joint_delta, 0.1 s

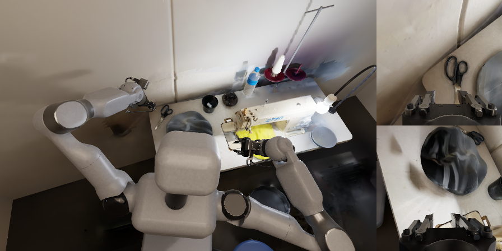R joints -149 17 132 133 29 -20 -68, 324 -256 935, 36 41 -84, 92 -3 39, 32. L joints 90 62 -46 -105 -147 32 -5, 535 200 919, 38 -14 -91, -34 -94 0, 40. Camera -149 -35 1943, 50 2 -87, 8 -100 3

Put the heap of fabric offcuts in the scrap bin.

R499467509507481490491499 L500500500500500500500501
